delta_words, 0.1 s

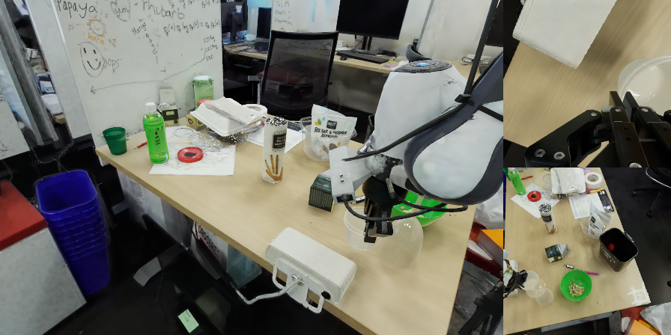R 254 427 425, 5 100 6, 17 -6 98, 8. Camera 527, 1 53 85, 100 -2 0

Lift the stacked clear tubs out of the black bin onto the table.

R left 22 down 12 away 21 tipaway 1 cw 1 tipleft 2 close 8
